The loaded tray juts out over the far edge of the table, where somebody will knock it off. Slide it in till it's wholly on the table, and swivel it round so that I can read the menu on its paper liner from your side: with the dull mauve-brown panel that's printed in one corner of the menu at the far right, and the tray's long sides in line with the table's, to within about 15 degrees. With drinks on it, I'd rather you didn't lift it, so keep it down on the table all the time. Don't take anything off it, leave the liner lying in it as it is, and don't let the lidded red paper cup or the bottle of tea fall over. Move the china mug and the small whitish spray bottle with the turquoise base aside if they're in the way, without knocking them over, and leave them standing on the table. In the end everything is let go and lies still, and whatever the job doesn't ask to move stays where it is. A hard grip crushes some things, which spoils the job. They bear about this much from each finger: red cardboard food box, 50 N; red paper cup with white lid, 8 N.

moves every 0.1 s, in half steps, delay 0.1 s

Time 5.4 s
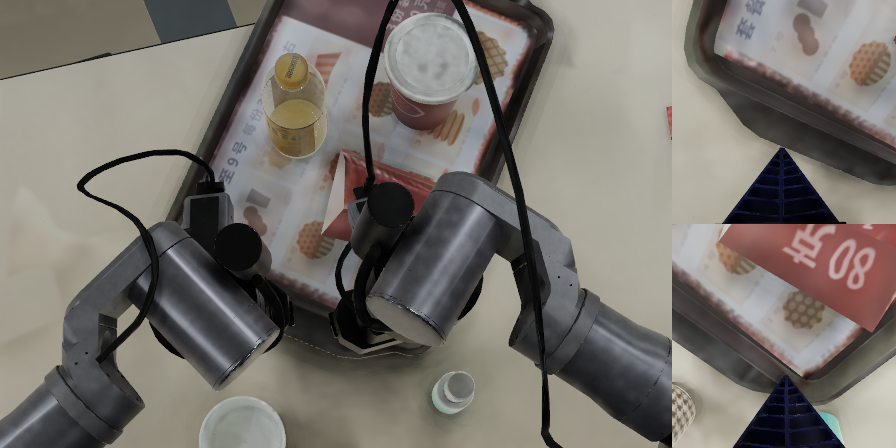C576 R512776289486599500595514529000e574705258 L477777294505599514599494510000e432702238

R449500480499502504500e477498512 L465498544500494492500
R448500484501504504500e481496513 L469496545501494494500
R449500488503504507500 L473496548502494492500
R447500492505504507500 L475498548502494492500
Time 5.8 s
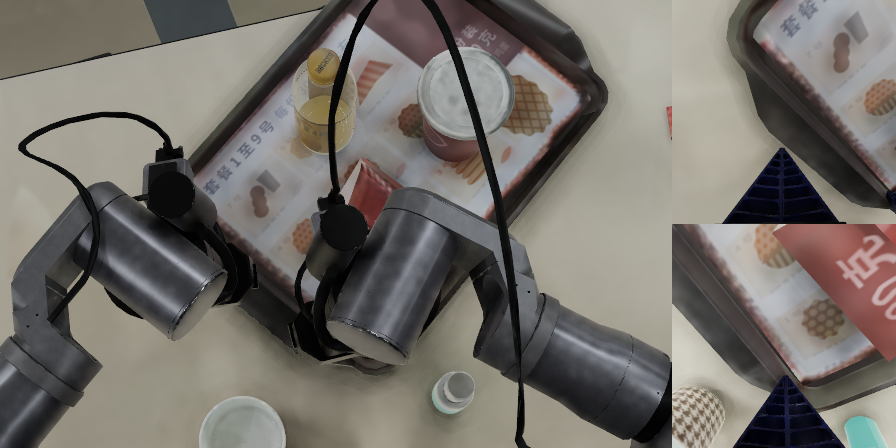C576 R503776287483599502595516526000e570705259 L471777301509599514599490513000e430699240

R446500494504504509500 L480498551502494490500
R448500496504504509500 L487498548502494490500
R468500496503502507500e494496509 L496498530501496494500
R472500497503502505500e498492512 L501498527501496494500
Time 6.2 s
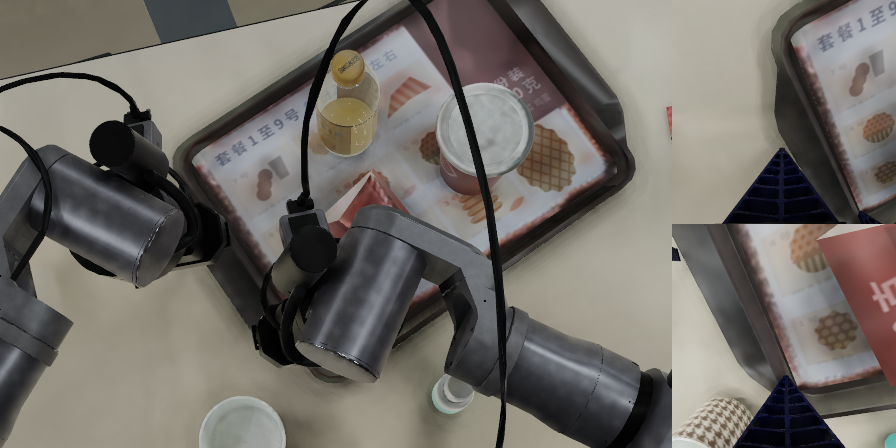C576 R493776287478597506595520523000e565706259 L466776311513598515597484517000e431696244

R475502503505502505500 L505500527501498494500
R471500503505502507500 L504498531503498494500
R478500500 L506498522501498494500
R482500499501502504500 L507498518
